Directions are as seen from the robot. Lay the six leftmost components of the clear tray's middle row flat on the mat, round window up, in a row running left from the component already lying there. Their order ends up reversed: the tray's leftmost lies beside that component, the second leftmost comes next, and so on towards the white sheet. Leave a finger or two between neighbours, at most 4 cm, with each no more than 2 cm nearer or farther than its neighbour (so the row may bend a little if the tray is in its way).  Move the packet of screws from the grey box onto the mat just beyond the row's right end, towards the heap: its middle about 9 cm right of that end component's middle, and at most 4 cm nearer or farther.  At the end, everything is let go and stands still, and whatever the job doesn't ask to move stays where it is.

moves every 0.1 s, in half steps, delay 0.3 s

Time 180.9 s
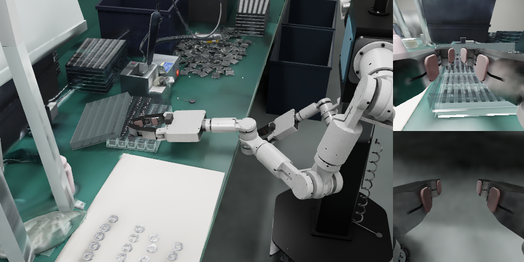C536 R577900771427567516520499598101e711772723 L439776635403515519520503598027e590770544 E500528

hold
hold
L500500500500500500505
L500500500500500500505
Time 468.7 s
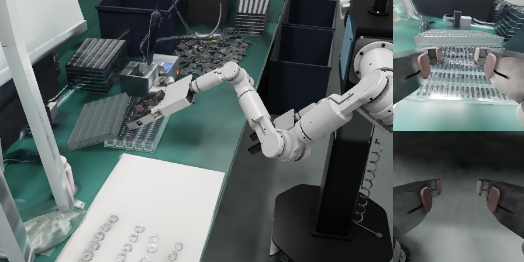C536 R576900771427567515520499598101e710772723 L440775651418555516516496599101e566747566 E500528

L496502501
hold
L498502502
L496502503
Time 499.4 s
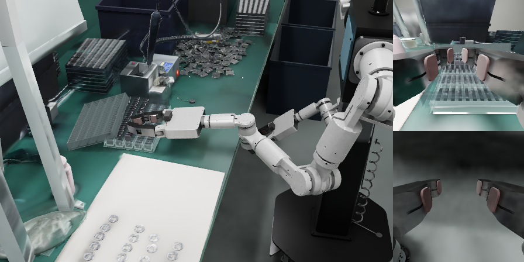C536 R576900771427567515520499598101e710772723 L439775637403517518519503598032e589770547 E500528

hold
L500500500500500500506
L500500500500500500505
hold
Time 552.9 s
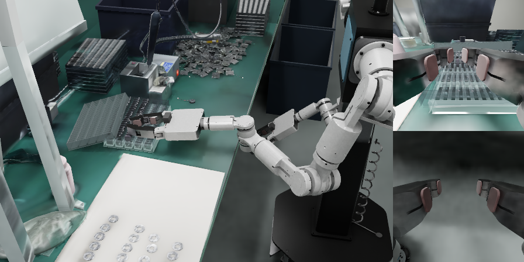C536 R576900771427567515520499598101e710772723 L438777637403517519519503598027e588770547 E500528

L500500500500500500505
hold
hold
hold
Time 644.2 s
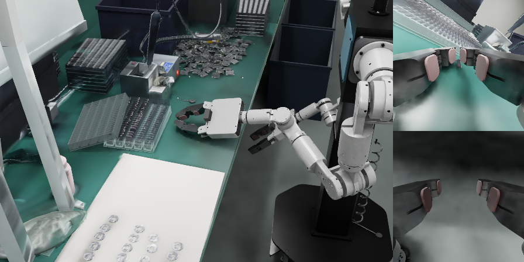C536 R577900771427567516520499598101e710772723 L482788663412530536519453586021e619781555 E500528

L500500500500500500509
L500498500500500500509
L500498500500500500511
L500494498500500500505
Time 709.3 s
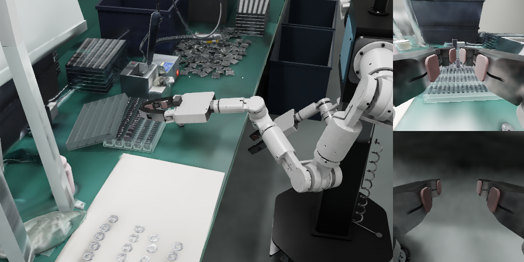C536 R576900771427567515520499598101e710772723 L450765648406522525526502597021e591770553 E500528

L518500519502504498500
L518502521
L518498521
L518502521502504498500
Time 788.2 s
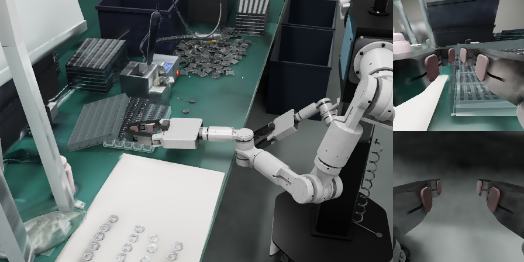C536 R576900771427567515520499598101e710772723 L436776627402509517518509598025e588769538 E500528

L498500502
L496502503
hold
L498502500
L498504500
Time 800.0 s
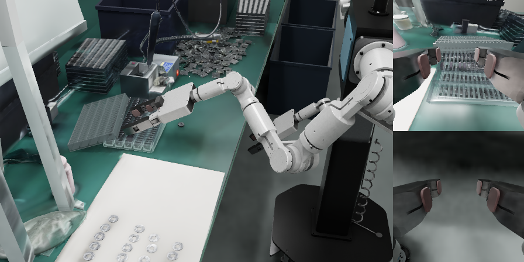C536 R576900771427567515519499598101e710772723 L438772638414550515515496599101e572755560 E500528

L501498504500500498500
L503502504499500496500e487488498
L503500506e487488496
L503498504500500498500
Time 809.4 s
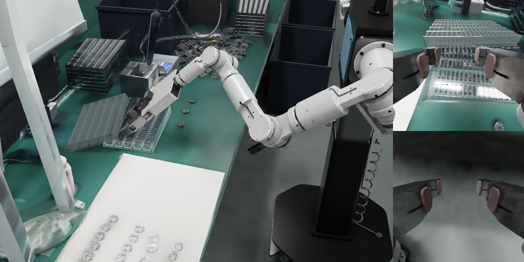C536 R576900771427567515519499598101e710772723 L436776641430571512514497599101e555730564 E500528

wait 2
L502500500
L504498499
L500494500
L494492503
L500482502502500510500
L507476497504500522500
L508488500503500514500
L502500500501500514500
L495494503503500524500
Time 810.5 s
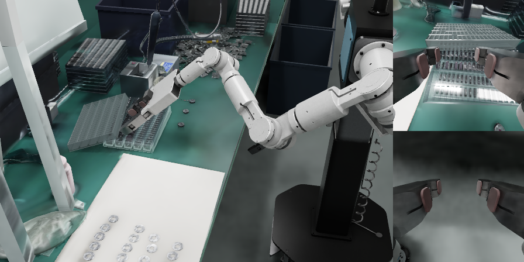C536 R576900771427567515520499598101e710772723 L436773641425565513514496599101e557735562 E500528

L500504502503502514500e524540487
L504510499e513516502
L504508501
hold
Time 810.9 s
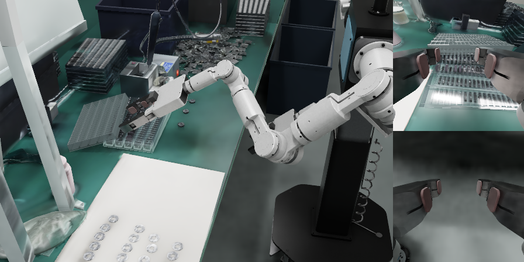C536 R576900771427567515520499598101e710772723 L435773640418556513514497599101e560742558 E500528

hold
hold
hold
hold
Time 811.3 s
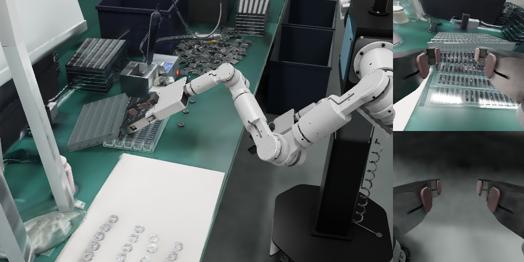C536 R576900771427567515519499598101e710772723 L435773640418555514514496599101e562744557 E500528

L502496489499500504476
L502494477500500510476
L503494473500500512500
L502498471498502513500e535544479
L503496475500502510500e538546484
L505506483
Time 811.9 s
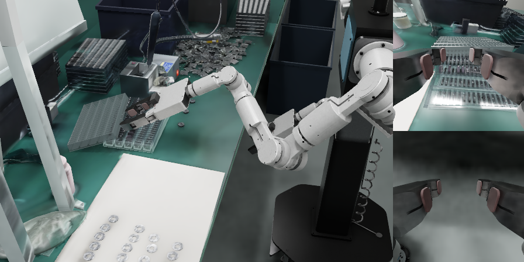C536 R577900771427567515520499598101e710772723 L435771637415550514514497599075e564747554 E500528

L503506485500500512486
L502502481499502525488
L505512485497502517500e547544480
L505514485498500513490e545540491
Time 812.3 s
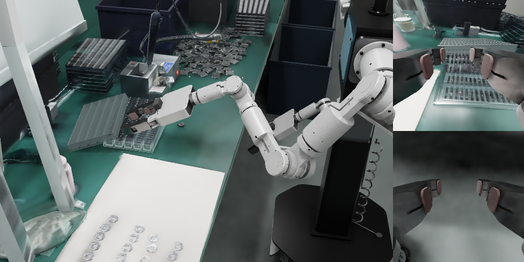C536 R576900771427567515520499598101e710772723 L435768633410541515515498599059e570755550 E500528

L505512485501500514488
L505512483499500515500
L503510485498500513500
L502510489500502512486
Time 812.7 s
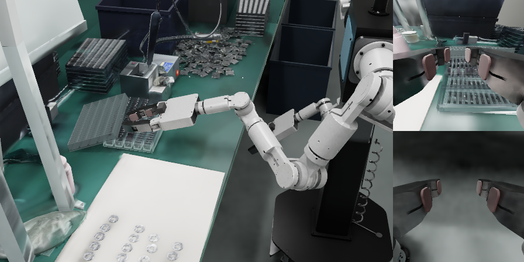C536 R576900771427567515520499598101e710772723 L436768631406529516517501598050e578762544 E500528

L502508489500502512487e536524489
L504510487498500513500e536522495
L502510489500500510507
L502508491498500511500
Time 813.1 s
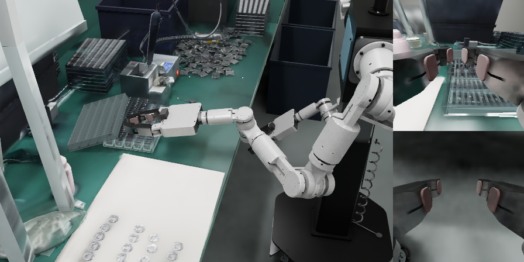C536 R577900771427567515520499598101e710772723 L436770628403519517518502598028e583766540 E500528

L501504494499500506500
L502508498
L500506498
L500506498
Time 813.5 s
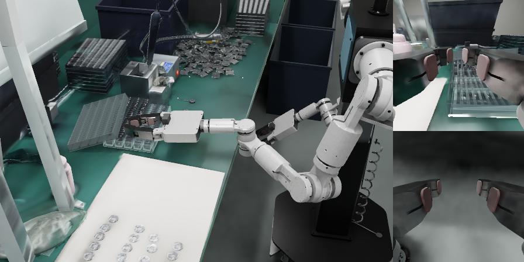C536 R576900771427567515520499598101e710772723 L437771627402512517518504598033e587769538 E500528

L500506498
L500504498
L500506498
L500504498e509504506
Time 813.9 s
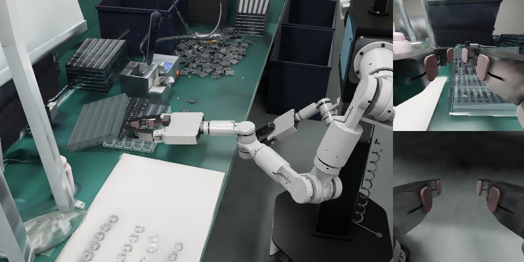C536 R576900771427567515520499598101e710772723 L437772627402512517518504598035e588769538 E500528

L502506500e509506506
L502508498
L500506498
L500504498
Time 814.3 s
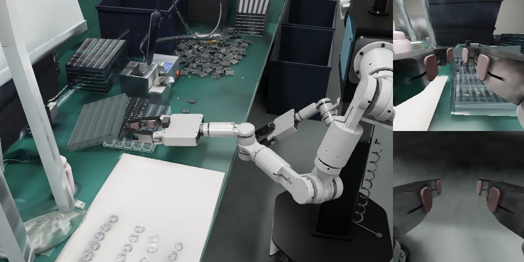C536 R576900771427567515520499598101e710772723 L437773626402512517518504598034e588770538 E500528

L500504500
hold
hold
hold
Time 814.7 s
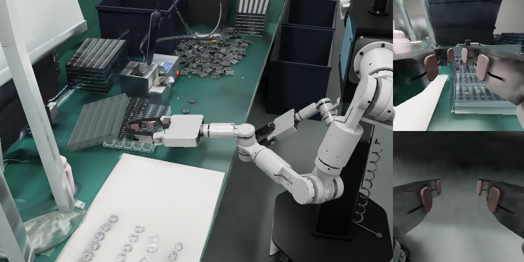C536 R576900771427567515520499598101e710772723 L437774626402512517518504598035e589770538 E500528

hold
hold
hold
hold
hold
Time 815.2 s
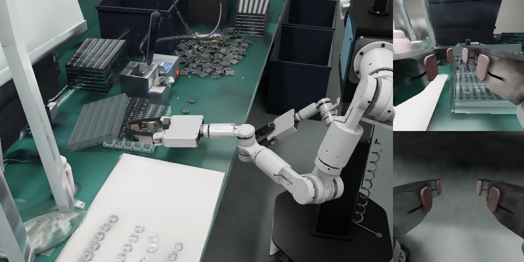C536 R576900771427567515520499598101e710772723 L437775626402512517518504598033e589770538 E500528

hold
hold
hold
hold
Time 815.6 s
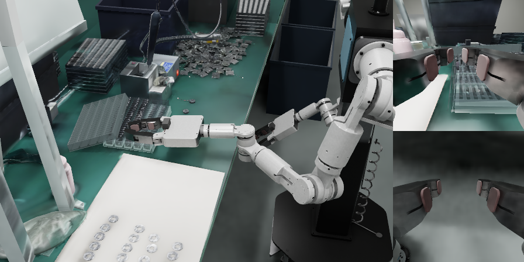C536 R576900771427567515520499598101e710772723 L437775626402512517518504598035e589770538 E500528

hold
L500502500
L500504498
L500506500
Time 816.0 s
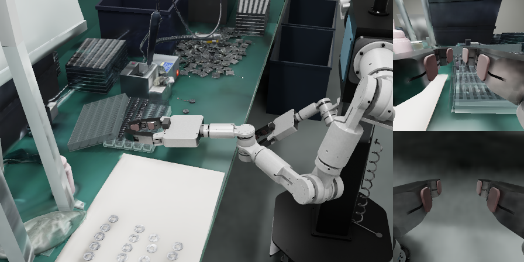C536 R576900771427567515520499598101e710772723 L437775626402512517518504598035e589770538 E500528

L500504502
L500504500
L498504500
hold
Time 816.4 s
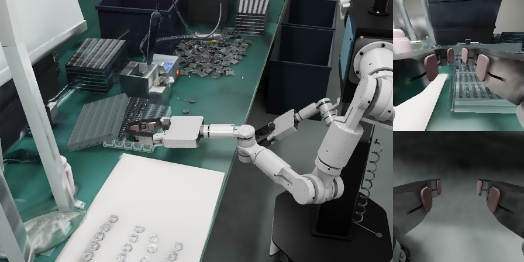C536 R576900771427567515520499598101e710772723 L437776626402512517518504598035e589770538 E500528

hold
hold
hold
hold
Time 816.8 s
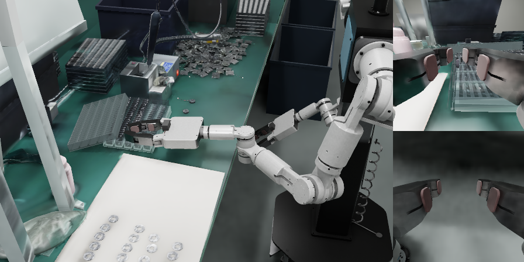C536 R576900771427567515520499598101e710772723 L437776626402512517518504598035e589770538 E500528

hold
hold
L500502500
L498502502
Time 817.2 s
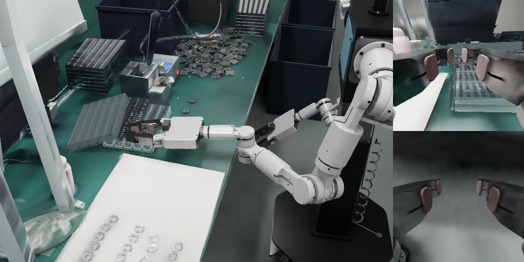C536 R576900771427567515520499598101e710772723 L437776626402512517518504598031e589770538 E500528

L498502502
L498504502
L498504500
hold
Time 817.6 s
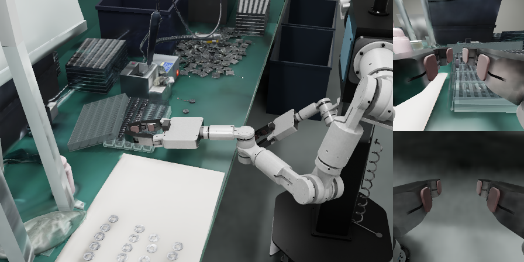C536 R576900771427567515520499598101e710772723 L436776626402512517518505598035e589770538 E500528

hold
hold
hold
hold
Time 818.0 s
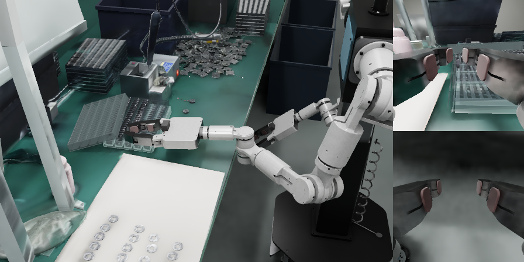C536 R576900771427567515520499598101e710772723 L436777626402512517517504598036e589770538 E500528

hold
hold
hold
hold
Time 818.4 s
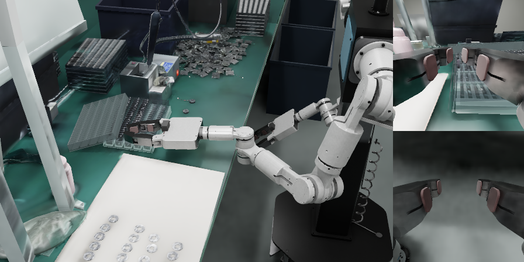C536 R576900771427567515520499598101e710772723 L436777626402512517517504598035e589770538 E500528

hold
hold
hold
hold
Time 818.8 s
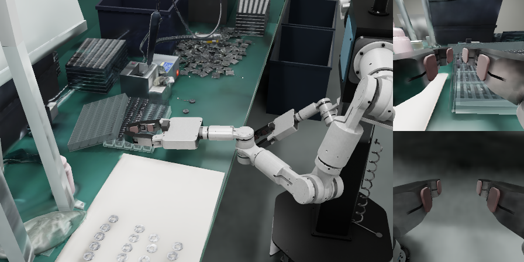C536 R576900771427567515520499598101e710772723 L436777626402512517517504598032e589770538 E500528

hold
hold
L500500500500500500495
hold
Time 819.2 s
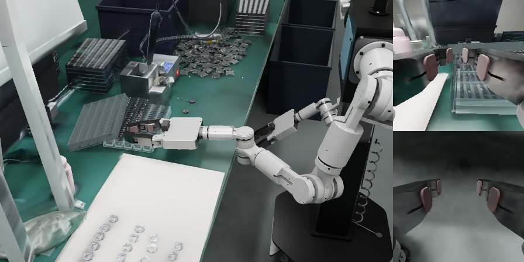C536 R576900771427567515520499598101e710772723 L436777626402512517517504598036e589770538 E500528

L500500500500500500505
hold
hold
hold
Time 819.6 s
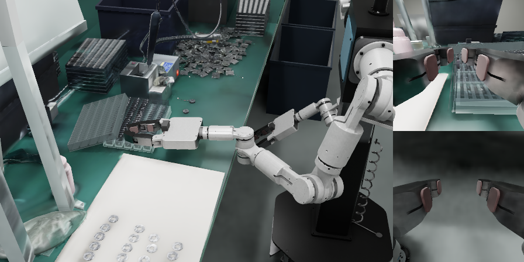C536 R576900771427567515520499598101e710772723 L436776626402512517517504598032e589770538 E500528

hold
hold
L500500500500500500506
hold
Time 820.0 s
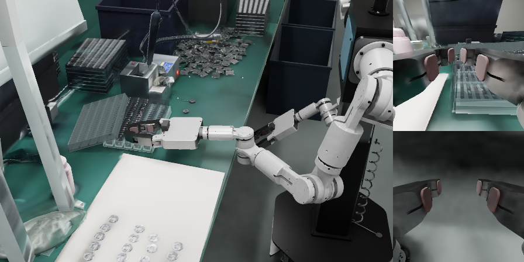C536 R576900771427567515520499598101e710772723 L436776626402512517517504598024e589770538 E500528

hold
hold
hold
L500500500500500500505
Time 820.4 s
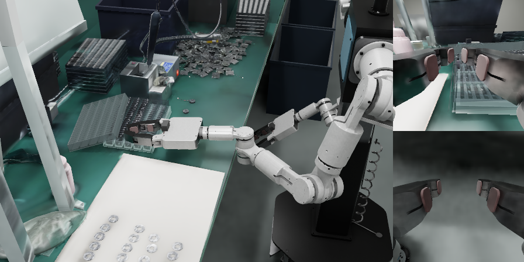C536 R576900771427567515520499598101e710772723 L436776626402512517517504598025e589770538 E500528

hold
hold
hold
hold
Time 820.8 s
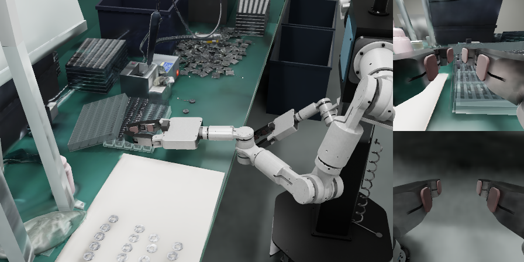C536 R576900771427567515520499598101e710772723 L436776625402512517517504598030e589770538 E500528

L500498502500500500506
hold
hold
hold
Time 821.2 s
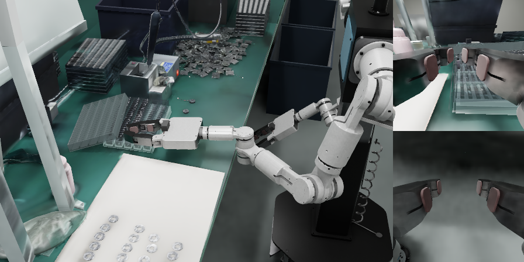C536 R576900771427567515520499598101e710772723 L436777626402512517517504598033e589770538 E500528

L500500500500500500505
hold
hold
hold
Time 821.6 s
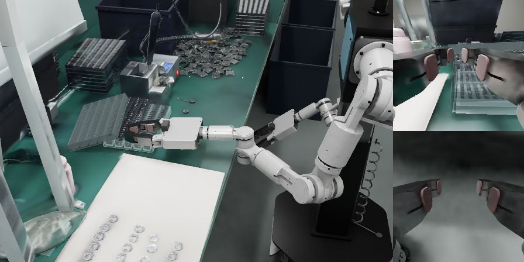C536 R576900771427567515520499598101e710772723 L436776626402512517517505598033e589770538 E500528

hold
hold
L500500500500500500506
hold
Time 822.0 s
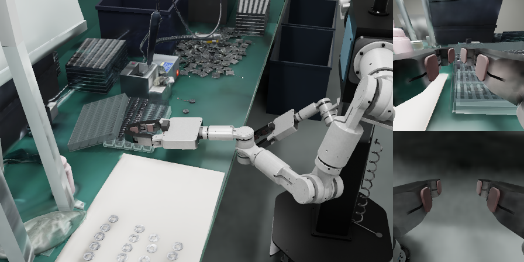C536 R576900771427567515520499598101e710772723 L436776626402512517517505598024e589770538 E500528

hold
hold
hold
L500500500500500500505
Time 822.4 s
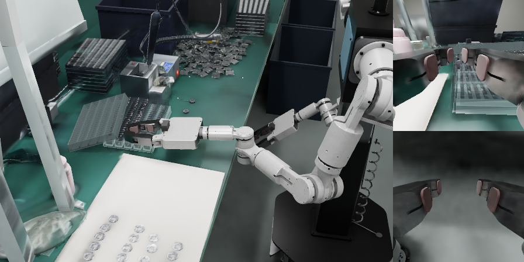C536 R576900771427567515520499598101e710772723 L436776625402512517517505598029e589770538 E500528

L500500500500500500505
hold
hold
L500494500
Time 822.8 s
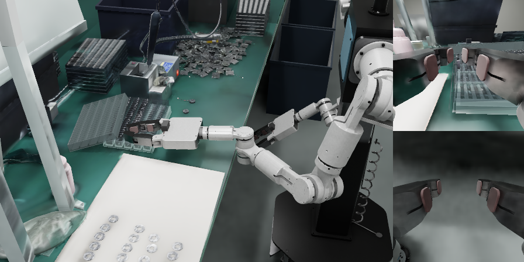C536 R576900771427567515520499598101e710772723 L436776625402512517517505598033e589770538 E500528

L498488500
L500486500
L500488500
L500490502
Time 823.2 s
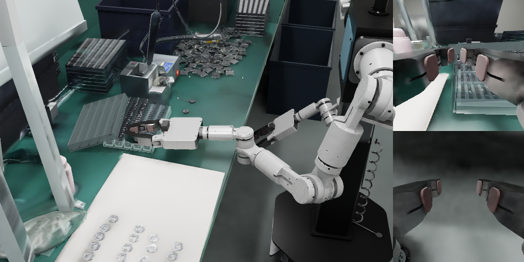C536 R576900771427567515520499598101e710772723 L436777625402512517517504598032e589770538 E500528

L500492502
L502496502500500500496
L501498504
L500500502500500500506
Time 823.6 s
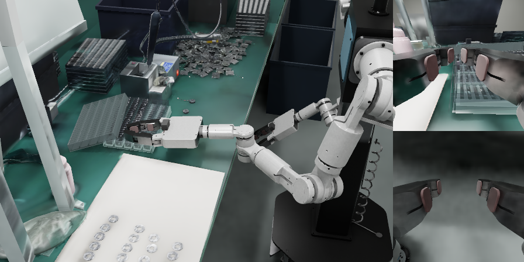C536 R576900771427567515520499598101e710772723 L436776626402513517518505598025e589770538 E500528

L500504500
hold
L500502500
L500504500
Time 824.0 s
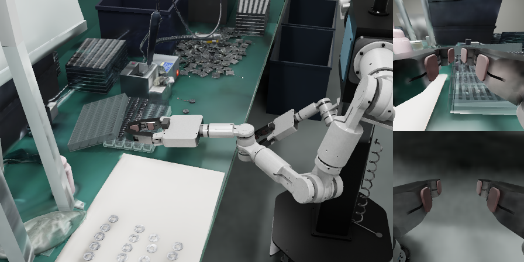C536 R576900771427567515520499598101e710772723 L436775626402513517518504598026e589770539 E500528

L500504500
hold
hold
hold
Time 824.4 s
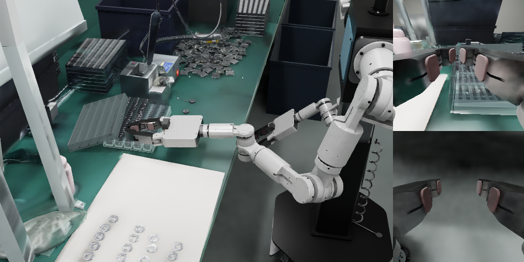C536 R576900771427567515520499598101e710772723 L436775626402512517517504598024e589770539 E500528

hold
hold
hold
hold
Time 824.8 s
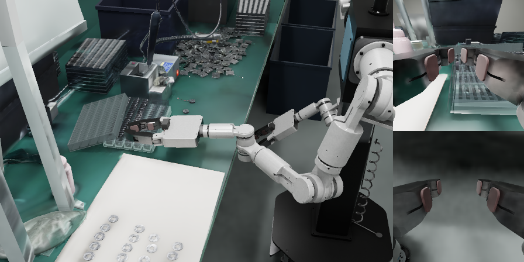C536 R576900771427567515520499598101e710772723 L436775626402512517517504598026e589770539 E500528

hold
hold
hold
hold
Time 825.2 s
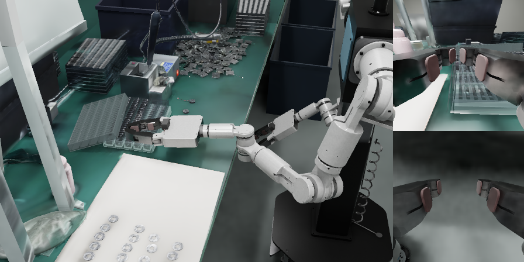C536 R576900771427567515520499598101e710772723 L436775626402512517517504598023e589770539 E500528

hold
hold
L500496500
L500490500
